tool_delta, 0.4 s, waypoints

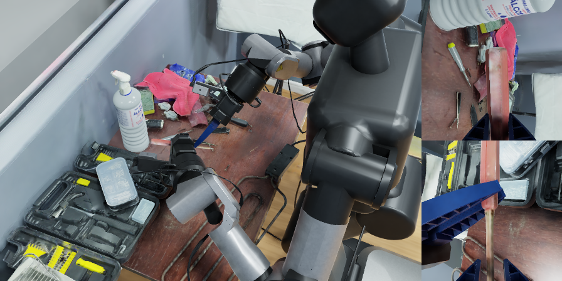R -36 911 738, -64 61 -47, 11 67 73, 18. L -101 916 741, -26 43 86, 6 -88 46, 14. Camera 1131, 0 77 63, 100 0 0

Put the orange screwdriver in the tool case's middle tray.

R500499484500500500503 L500500500500500500486
